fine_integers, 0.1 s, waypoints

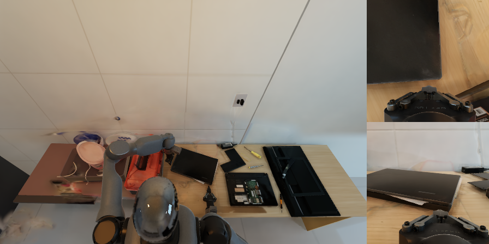R 351 -293 16, 95 -7 -30, -8 -100 -1, 0. L 512 -4 53, -7 -2 -100, -91 42 5, 0. Camera -126 -61 1269, 67 -3 -74, -2 -100 3
35094,-29263,1587,24967,-1073,18409,0,51222,-407,5303,16558,-25858,-268,0

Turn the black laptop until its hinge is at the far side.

35182,-29282,1518,24843,-1126,18415,0,51239,-312,2496,16576,-25859,-304,0
